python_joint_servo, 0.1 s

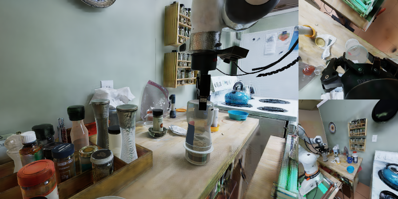R joints 4 -26 39 -152 21 130 -5, 291 266 187, 0 0 -100, -51 86 0, 82. Camera 79 723 301, 68 -70 -19, -72 -70 0
arm.servo_j([0.074, -0.460, 0.677, -2.653, 0.360, 2.264, -0.079])
arm.gripper.move(0.082)

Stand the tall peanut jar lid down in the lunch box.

arm.servo_j([0.074, -0.460, 0.678, -2.653, 0.360, 2.264, -0.077])
arm.gripper.move(0.046)
